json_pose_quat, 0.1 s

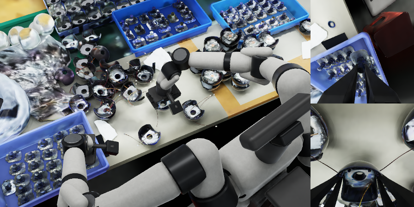R 454 -71 47, 0 0 -100, 13 99 0, 71. L 394 294 110, 1 0 -100, -82 57 -1, 15. Camera -141 409 1282, 42 -31 -85, -59 -80 0
{"right": {"position": [0.454, -0.071, 0.047], "rotation": [0.003, -0.063, -0.998, -0.001], "gripper": 0.071}, "left": {"position": [0.394, 0.294, 0.110], "rotation": [0.003, -0.463, 0.886, -0.003], "gripper": 0.015}}

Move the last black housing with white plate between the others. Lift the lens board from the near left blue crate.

{"right": {"position": [0.450, -0.070, 0.047], "rotation": [0.003, -0.052, -0.999, 0.000], "gripper": 0.061}, "left": {"position": [0.394, 0.293, 0.111], "rotation": [0.003, -0.463, 0.887, -0.003], "gripper": 0.005}}
